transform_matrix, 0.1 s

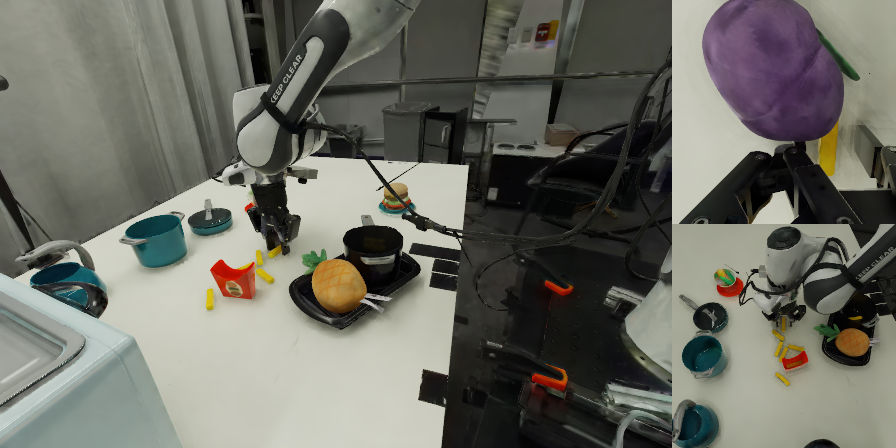R 682 42 14, 0 1 -100, -100 -5 0, 42. Camera 183 480 407, 53 -71 -47, -82 -57 -6
matrix: 0.045 -0.999 0.001 0.682 -0.999 -0.045 0.006 0.042 -0.006 -0.001 -1.000 0.014; gripper: 0.042

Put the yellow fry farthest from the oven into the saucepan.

matrix: 0.044 -0.999 -0.001 0.682 -0.999 -0.044 0.003 0.042 -0.003 0.001 -1.000 0.013
